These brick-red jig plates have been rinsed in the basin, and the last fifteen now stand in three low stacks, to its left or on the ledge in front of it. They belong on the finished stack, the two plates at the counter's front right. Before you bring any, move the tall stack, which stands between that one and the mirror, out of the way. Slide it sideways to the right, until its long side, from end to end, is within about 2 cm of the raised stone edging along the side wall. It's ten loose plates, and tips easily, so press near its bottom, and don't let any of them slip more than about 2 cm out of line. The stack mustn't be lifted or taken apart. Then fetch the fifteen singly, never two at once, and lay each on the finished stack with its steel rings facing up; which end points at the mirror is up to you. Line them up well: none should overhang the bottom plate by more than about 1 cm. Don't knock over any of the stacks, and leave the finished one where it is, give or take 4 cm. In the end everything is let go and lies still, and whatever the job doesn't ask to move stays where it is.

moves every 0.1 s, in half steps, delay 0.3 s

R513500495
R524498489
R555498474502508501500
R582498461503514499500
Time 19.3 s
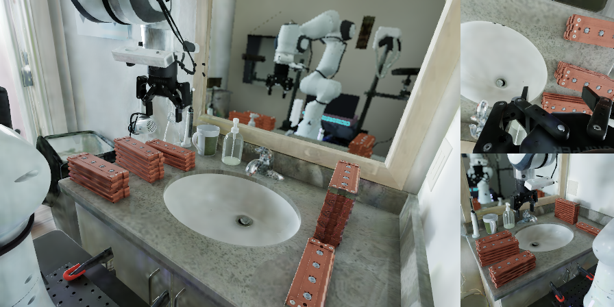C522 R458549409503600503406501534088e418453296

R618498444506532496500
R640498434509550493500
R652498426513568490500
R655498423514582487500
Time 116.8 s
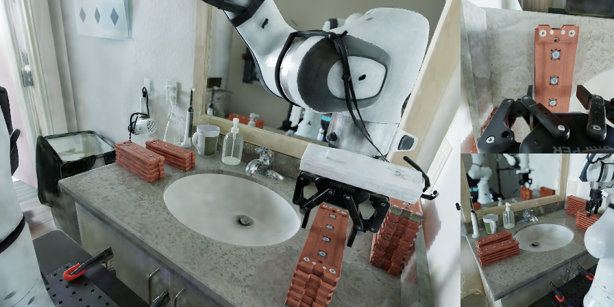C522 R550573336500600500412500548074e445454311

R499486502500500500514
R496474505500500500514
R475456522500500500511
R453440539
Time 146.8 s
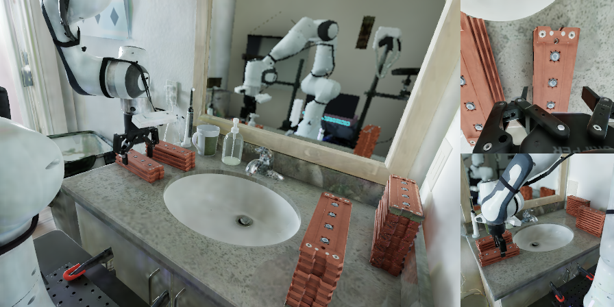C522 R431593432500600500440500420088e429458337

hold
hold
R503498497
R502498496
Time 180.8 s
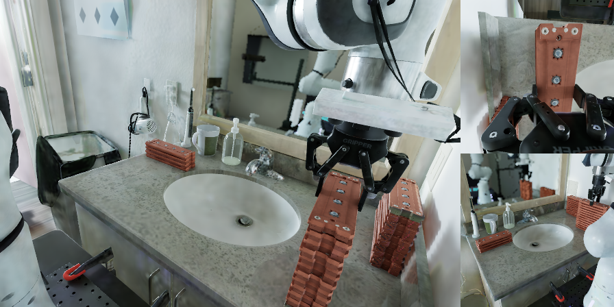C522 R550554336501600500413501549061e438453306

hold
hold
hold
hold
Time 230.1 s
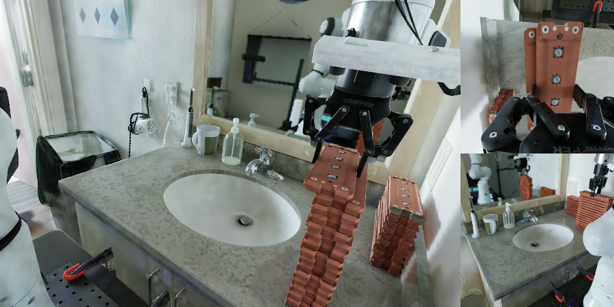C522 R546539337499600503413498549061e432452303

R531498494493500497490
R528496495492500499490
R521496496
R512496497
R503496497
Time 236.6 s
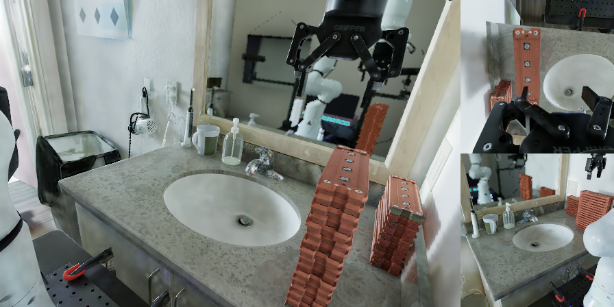C522 R539516343500600500412500548088e426452301

hold
hold
hold
hold
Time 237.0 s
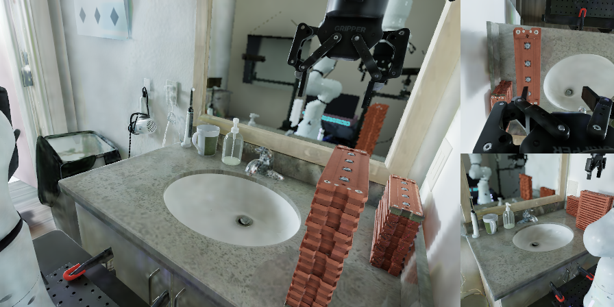C522 R539516343500600499412500548088e427452301

done
